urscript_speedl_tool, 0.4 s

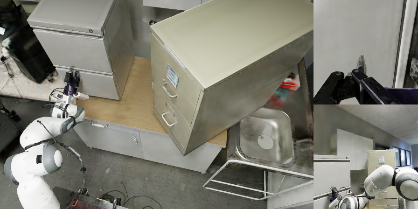R -499 1060 879, 17 -42 89, 8 91 41, 69. Camera 1420, 0 86 51, 100 0 0

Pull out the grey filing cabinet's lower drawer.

speedl(in_tool([0.000, -0.011, 0.006, 0.00, 0.00, 0.00]), a=5)
rq_move(78)
